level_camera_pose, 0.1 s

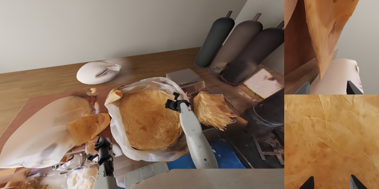R 215 639 417, -16 80 57, 92 33 -20, 38. L -291 705 177, -45 28 85, -29 -94 16, 38. Base. Head -15 50. Camera 773, 0 77 64, 100 0 0
R554660354484580557592533480038 L427676294455528585471406516038 B500500500 E500500

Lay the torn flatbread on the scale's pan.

R554660354484580557592533480039 L427676295455529584471406516039
